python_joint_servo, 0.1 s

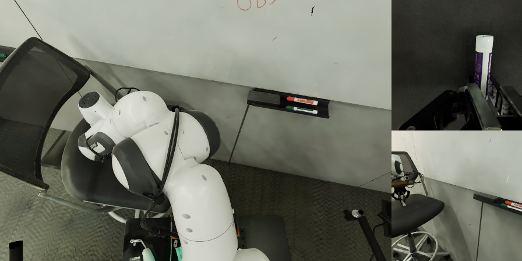R joints 19 40 20 -109 -23 142 -21, 478 378 -6, -4 -4 -100, -96 28 3, 18. Camera 45 55 1009, 45 0 -89, 1 -100 0
arm.servo_j([0.326, 0.699, 0.346, -1.894, -0.401, 2.476, -0.363])
arm.gripper.move(0.018)

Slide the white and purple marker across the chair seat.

arm.servo_j([0.320, 0.718, 0.345, -1.898, -0.430, 2.540, -0.391])
arm.gripper.move(0.000)
